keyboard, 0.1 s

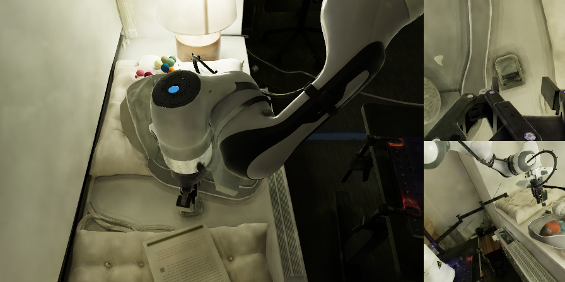R -42 648 359, 2 100 5, -18 5 -98, 53. Camera 744, 0 78 62, 100 0 0

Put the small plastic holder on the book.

> f2 q4 l1
